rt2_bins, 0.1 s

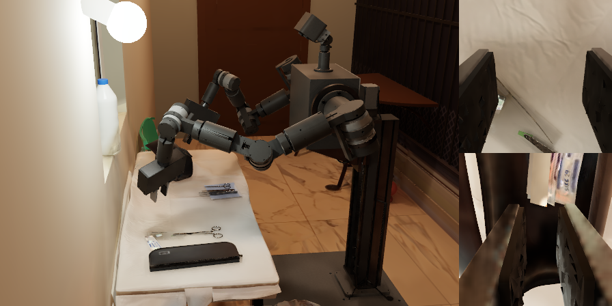R 489 -280 144, 47 17 -86, -81 -30 -50, 11. L 596 248 138, 14 -46 -88, -75 -63 20, 35. Camera 526 1775 833, -10 -93 -34, -99 10 0

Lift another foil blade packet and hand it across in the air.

0 128 128 128 128 128 128 225 131 143 121 136 124 121 152
